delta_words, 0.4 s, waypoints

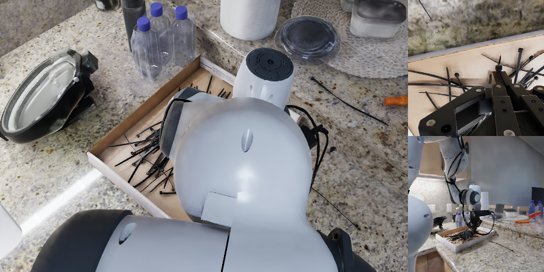R 74 773 469, -6 99 13, -78 3 -62, 4. Camera 861, 0 82 57, 100 0 0

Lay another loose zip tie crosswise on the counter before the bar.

R right 21 up 20 near 22 tipnear 1 ccw 5 tipleft 1 close 4
